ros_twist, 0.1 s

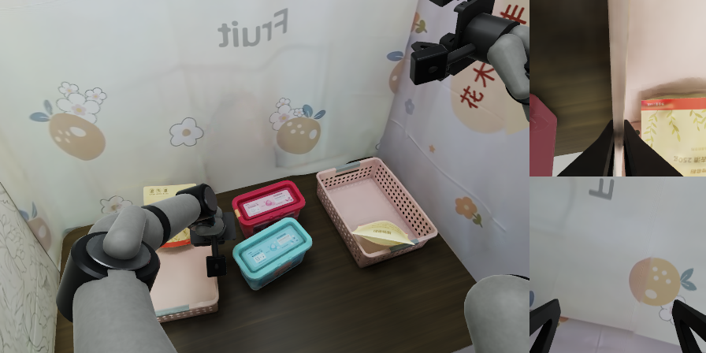R 495 -272 588, 95 27 -13, 6 25 97, 89. L 516 115 80, 31 10 -95, 7 99 12, 7. Camera 32 109 831, 64 -18 -75, -27 -96 0

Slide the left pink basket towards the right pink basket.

right_twist: {linear: {x: 0.000, y: 0.000, z: 0.000}, angular: {x: 0.00, y: 0.00, z: 0.00}}
right_gripper: {position: 0.090}
left_twist: {linear: {x: 0.021, y: -0.030, z: 0.000}, angular: {x: 0.04, y: -0.04, z: 0.26}}
left_gripper: {position: 0.000}
